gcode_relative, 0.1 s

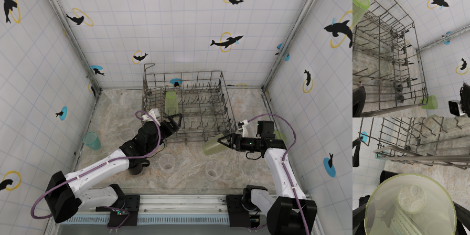R 227 -186 205, 34 83 -45, 25 -54 -81, 75. L 291 39 287, 80 -54 -25, -12 -56 82, 95. Camera -171 15 971, 57 2 -82, 0 -100 -2

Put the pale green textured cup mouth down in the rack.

T1 G91 G1 X-2.5 Y10.5 Z2.4 A3.7 B1.7 C-1.4 S69.7
T2 G91 G1 X-9.9 Y3.7 Z-5.1 A-4.1 B0.8 C0.6 S95.8
